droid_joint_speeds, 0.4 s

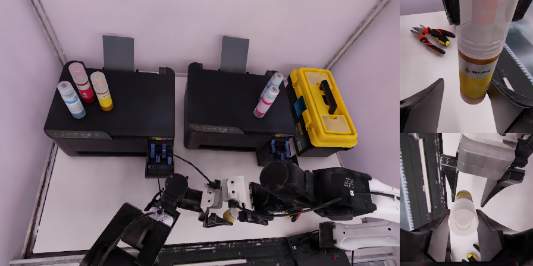R joints 66 79 78 -54 -8 -11, 120 -1 233, 12 58 -81, 98 -18 1, 37. L joints -38 97 22 72 73 1, 132 -5 139, -37 -93 0, -93 37 1, 59. Camera 36 211 821, 46 -22 -86, -20 -97 15

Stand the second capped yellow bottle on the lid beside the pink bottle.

[-0.01, 0.01, 0.01, -0.01, 0.00, 0.02, 1.00, 0.00, -0.02, 0.01, -0.05, 0.02, 0.02, 0.30]
